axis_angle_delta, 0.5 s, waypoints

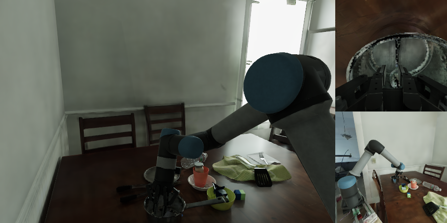R 640 34 56, -12 34 -93, -94 -34 0, 23. Camera 196 566 593, 60 -77 -22, -78 -62 2

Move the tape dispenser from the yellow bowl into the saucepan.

position: 0.0 0.0 5.4; rotation: -0.34 -0.53 -0.78 0.1; gripper: 2.3
